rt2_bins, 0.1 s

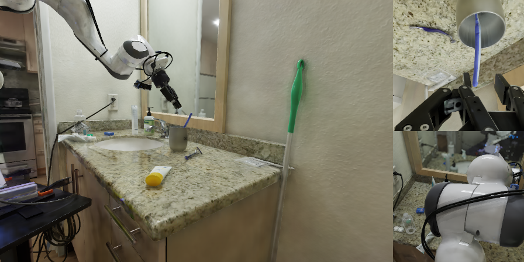R 524 -424 206, 14 -55 -82, 97 23 1, 37. Camera -269 -847 228, 91 38 -15, 39 -92 3

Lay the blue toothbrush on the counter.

0 128 126 124 128 129 126 151
